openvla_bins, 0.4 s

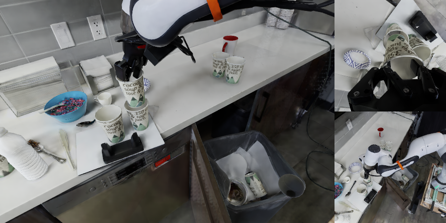R -117 -104 590, -25 61 75, -50 59 -64, 52. Camera 517, -7 -76 -65

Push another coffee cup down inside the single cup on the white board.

130 165 161 128 128 128 152
